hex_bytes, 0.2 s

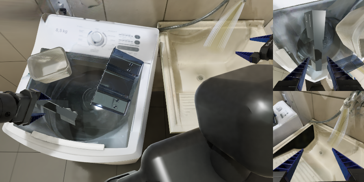R 465 578 462, -55 57 61, 74 0 67, 103. L -338 645 213, 23 91 36, 35 -42 84, 61. Camera 988, 2 92 40, 100 -2 0

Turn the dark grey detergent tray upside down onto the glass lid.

80080080080080080000079A86057D85E83C931677
